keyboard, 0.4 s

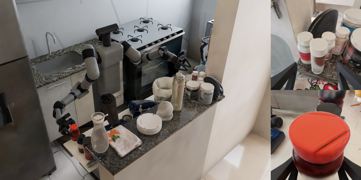R -387 1197 1261, 78 34 -53, -56 -1 -83, 53. L 395 1003 1759, 79 34 -51, -54 -1 -84, 62. Camera 1284, 0 56 83, 100 0 0

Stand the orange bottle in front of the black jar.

R> d5 f8 s4 x39 L> d12 f5 s11 x1
